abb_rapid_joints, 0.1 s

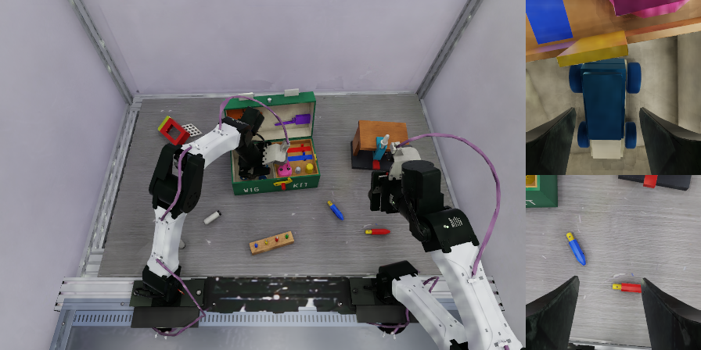R joints 14 40 50 -51 6 5, 208 -273 215, 76 7 -64, 9 -100 0, 59. L joints -28 125 97 -49 18 65, 393 68 34, 3 -37 -93, -99 8 -7, 60. Camera -159 17 955, 50 2 -87, 0 -100 -2
T_ROB_R: MoveAbsJ [13.5,39.7,50.2,-50.7,6.3,4.7], vmax, fine, tool0;
T_ROB_R: g_MoveTo 58.7;
T_ROB_L: MoveAbsJ [-28.4,124.7,97.1,-48.6,18.3,65.2], vmax, fine, tool0;
T_ROB_L: g_MoveTo 59.9;

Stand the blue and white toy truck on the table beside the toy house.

T_ROB_L: MoveAbsJ [-28.4,123.9,99.1,-51.2,18.3,65.2], vmax, fine, tool0;
T_ROB_L: g_MoveTo 18.6;
